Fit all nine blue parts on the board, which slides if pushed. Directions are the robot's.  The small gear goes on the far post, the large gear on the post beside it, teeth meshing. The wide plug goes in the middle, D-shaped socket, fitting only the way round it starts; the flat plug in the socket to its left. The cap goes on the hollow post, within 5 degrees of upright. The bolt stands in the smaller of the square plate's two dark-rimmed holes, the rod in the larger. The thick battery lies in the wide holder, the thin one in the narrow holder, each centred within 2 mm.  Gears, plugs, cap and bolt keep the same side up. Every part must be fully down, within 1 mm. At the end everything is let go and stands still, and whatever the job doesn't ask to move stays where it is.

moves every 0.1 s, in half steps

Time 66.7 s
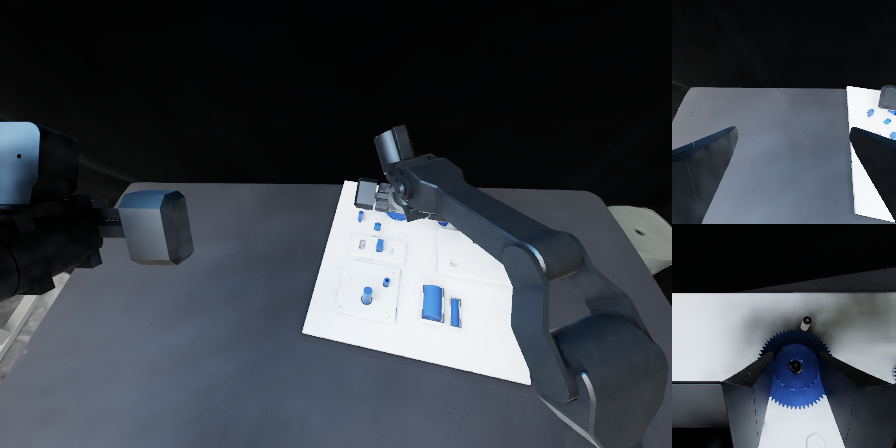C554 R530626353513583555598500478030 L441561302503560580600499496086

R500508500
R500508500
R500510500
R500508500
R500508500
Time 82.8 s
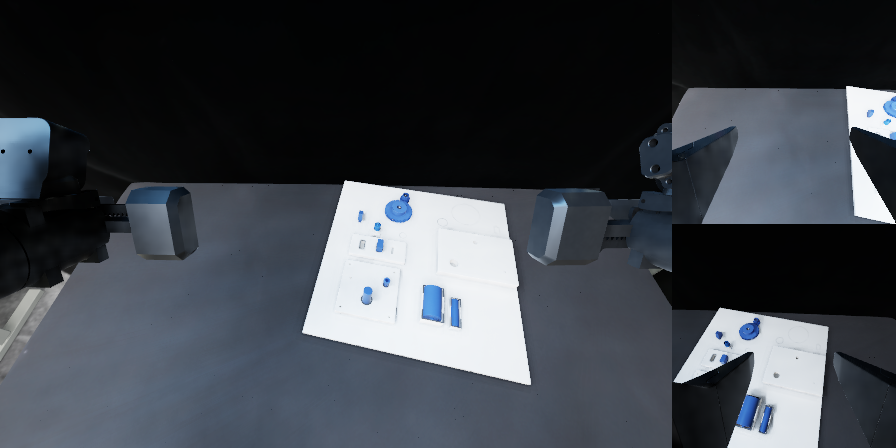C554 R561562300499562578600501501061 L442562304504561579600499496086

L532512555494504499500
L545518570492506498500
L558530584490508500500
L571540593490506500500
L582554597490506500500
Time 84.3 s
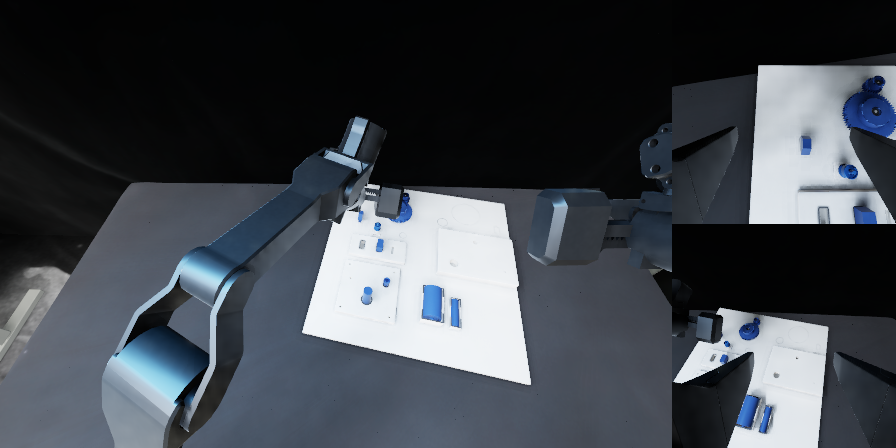C554 R561562300499562578600501501061 L505617349514579560597500477086

L530536503
L512514501
hold
hold
hold
hold
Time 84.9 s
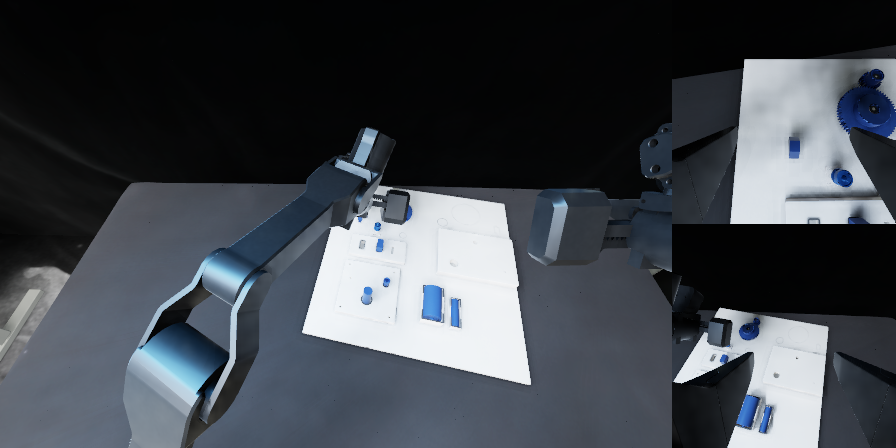C554 R561562300499562578600501501061 L508620349514579560597500477086

L500504500498500501460
L500510498498502501460
L501512496498502501460
L503518495498502500473
L502514499500502500494
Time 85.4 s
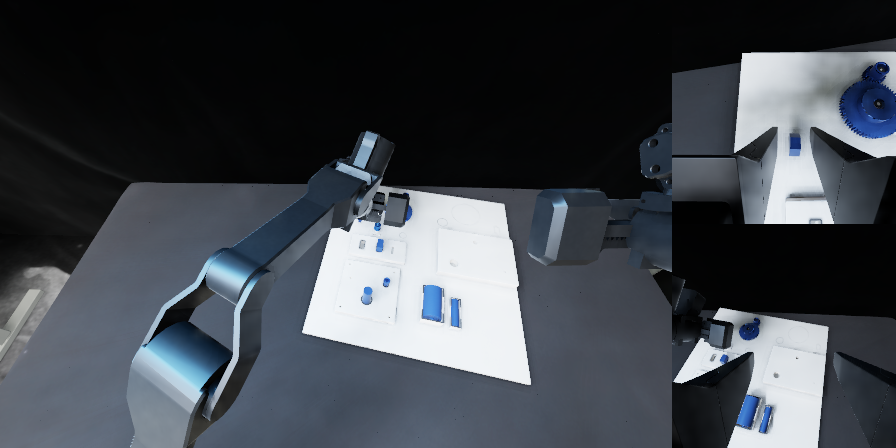C554 R561562300499562578600501501061 L508622349514580558597501476024

L502518499
L500516498
L500514498
L500512500
L502512500
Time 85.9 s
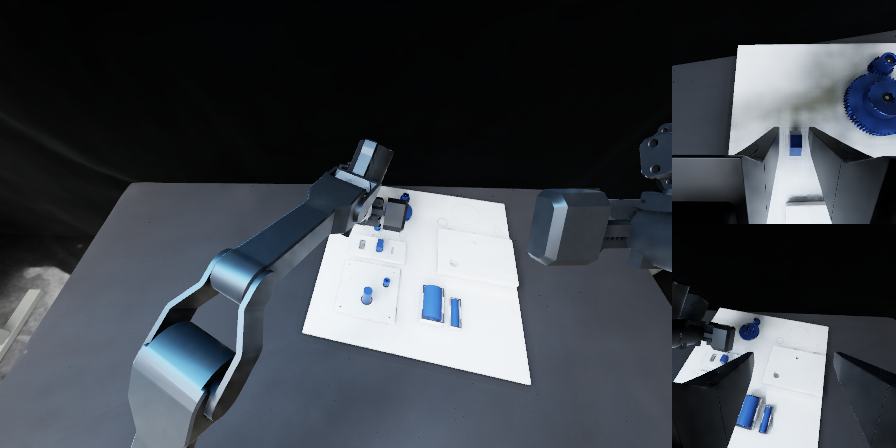C554 R561562300499562578600501501061 L508626349514580559597500476022

L500512498
L500510500
L500506498
L500504500
L500504498500500500483
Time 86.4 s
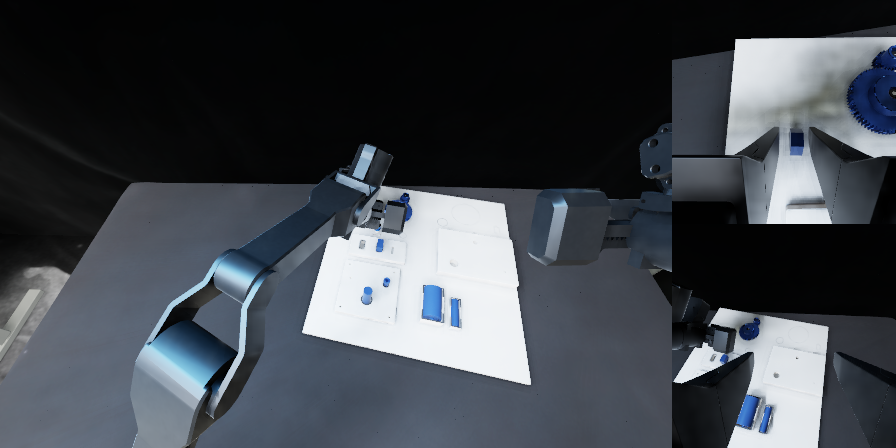C554 R561562300499562578600501501061 L508628349514580558597501476016

L500502500500500500483
L500500500500500500495
hold
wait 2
L500492498
L500478500
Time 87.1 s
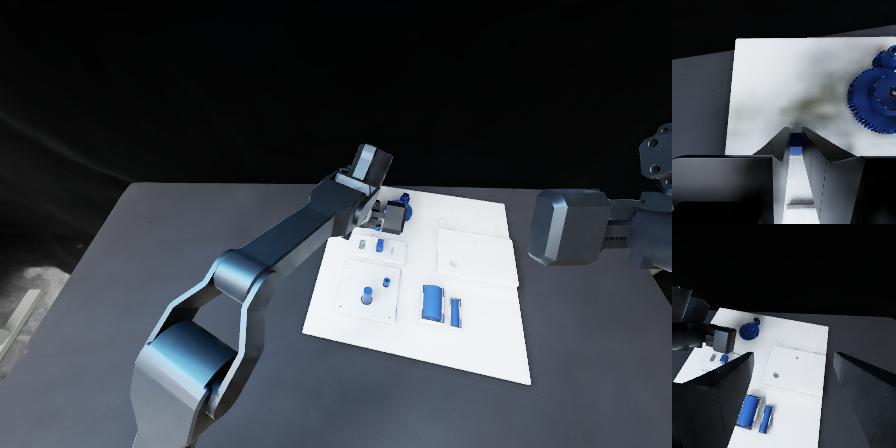C554 R561562300499562578600501501061 L508627349514580558597501476007

L500480500
L500484500
L501482488
L500474475
L500482482
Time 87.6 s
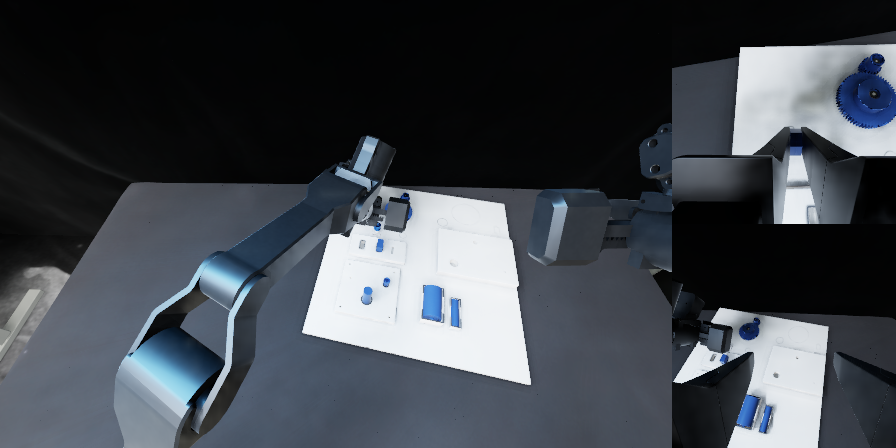C554 R561562300499562578600501501061 L508622346514580559597501475007

L499496494
hold
hold
hold
hold
L502502490
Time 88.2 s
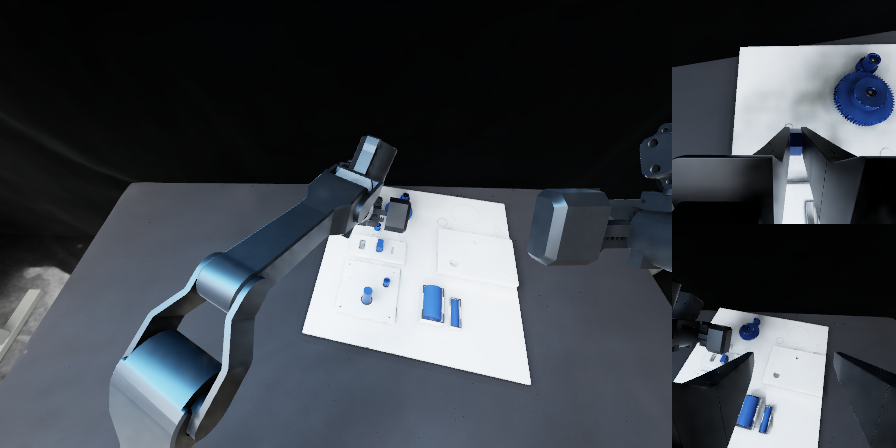C554 R561562300499562578600501501061 L508621345514580559597501475007

L503504470498498500500
L503510445498496500500
L502514431
L498514432500496500500
L495510454
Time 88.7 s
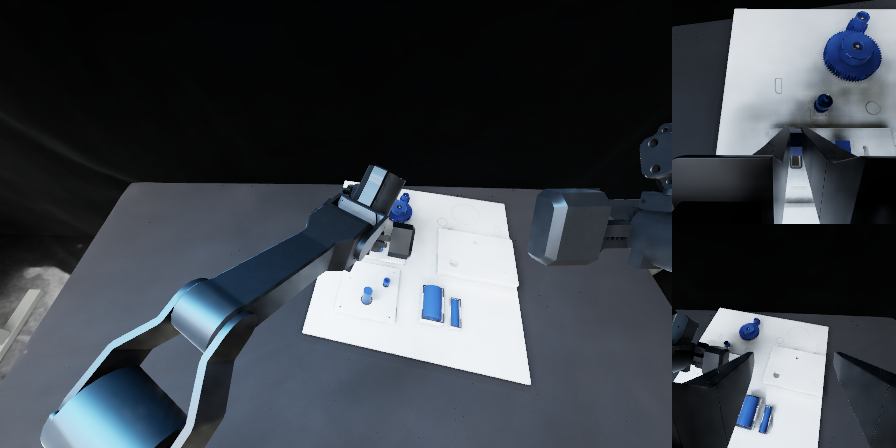C554 R561562300499562578600501501061 L508624332513580558598501478007

L497504479
hold
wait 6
L502504500
L500508500
L500506500
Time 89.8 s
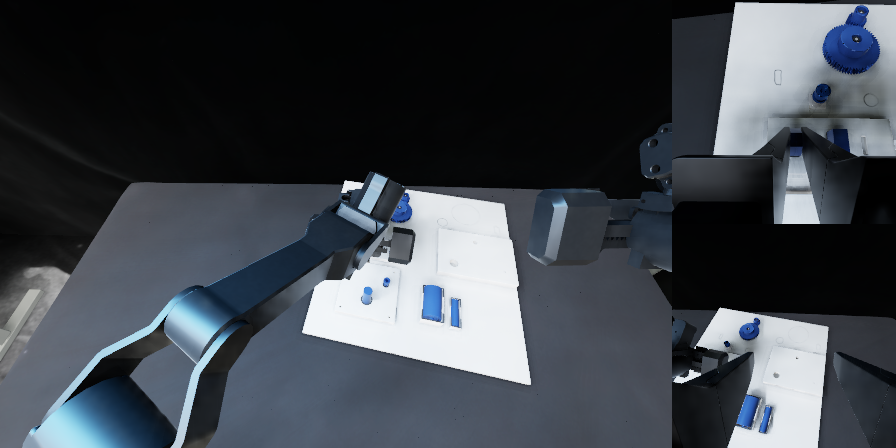C554 R561562300499562578600501501061 L508624330513580559598500479007

L499508498
L500512498
L500508500
L500508500
L498508501
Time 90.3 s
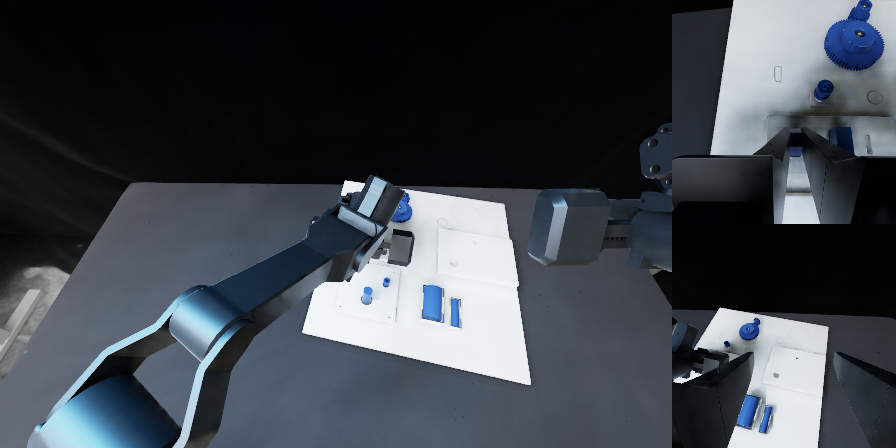C554 R561562300499562578600501501061 L508626330513580559598500479007

L500508500
L498510500
L498512500
L500508500
L500508500
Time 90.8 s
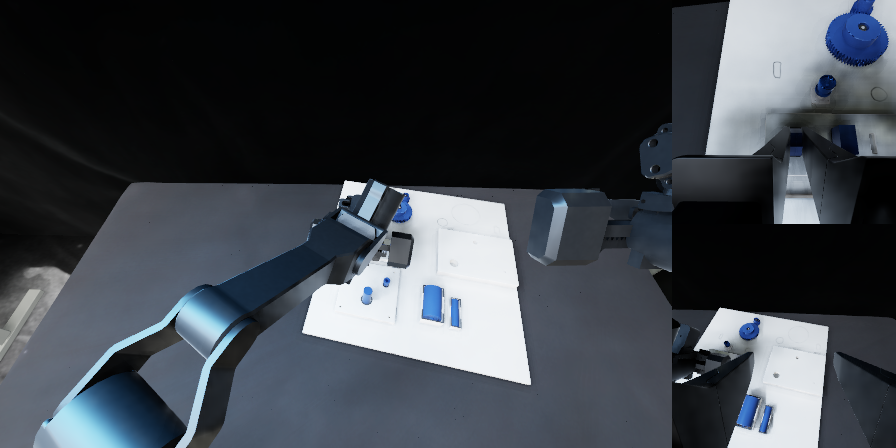C554 R561562300499562578600501501061 L508628330513580559598500479007

L500510500
L498508500
L498506500
L498504500
L498504500
L500504498
L500504498
hold
hold
L498504500
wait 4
L500500500500500500513
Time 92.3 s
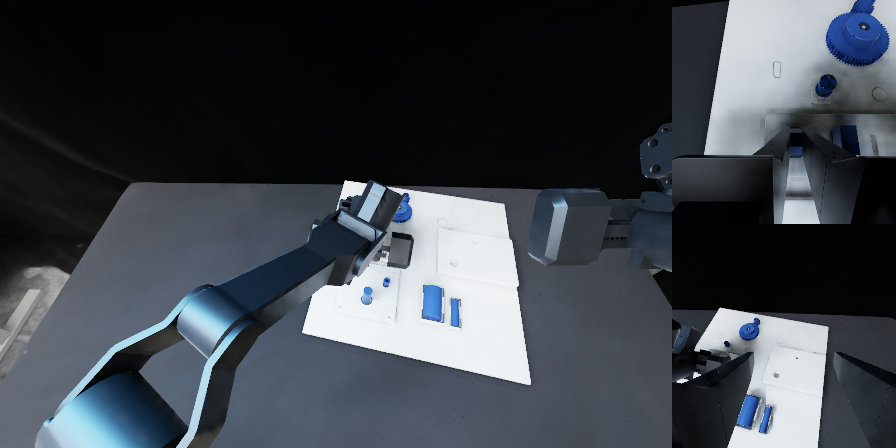C554 R561562300499562578600501501061 L508628330513580559598500479008

L500500500500500500513
L498494500500500500509
L496488501
L498478501
L501466502
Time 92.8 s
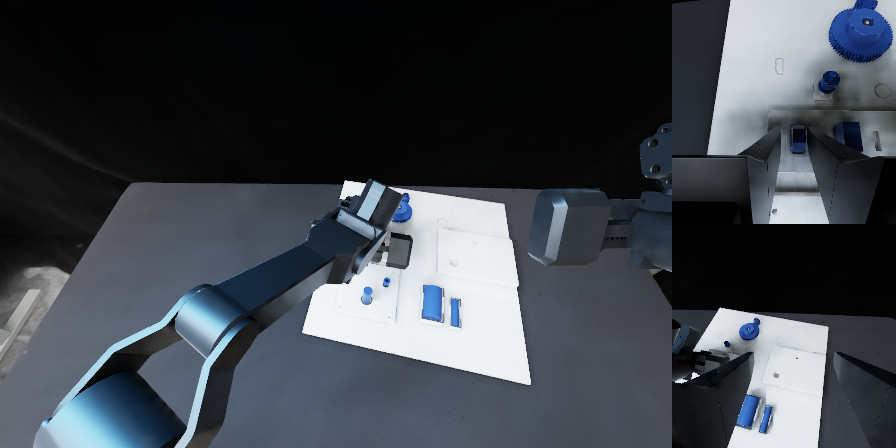C554 R561562300499562578600501501061 L507627330512581558598501479019

L508460492500500500540
L513460480500500500540
L511472486500500498528
L507486497502500499507
L501494502
